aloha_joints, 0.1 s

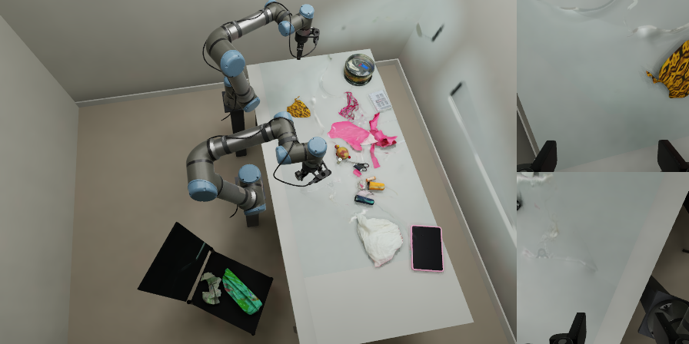R joints -90 -60 -101 -109 92 67, 256 -438 410, 0 0 -100, -92 -38 0, 60. L joints -63 -77 -107 -87 92 43, 406 376 299, -1 0 -100, -28 -96 0, 88. Camera -65 -995 1866, 6 39 -92, 99 -16 0
[-1.094, -1.340, -1.872, -1.511, 1.602, 0.753, 1.00, -1.572, -1.041, -1.765, -1.903, 1.600, 1.177, 0.69]

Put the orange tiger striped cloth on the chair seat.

[-1.094, -1.340, -1.872, -1.511, 1.602, 0.753, 1.00, -1.366, -1.240, -1.760, -1.707, 1.600, 1.251, 0.69]
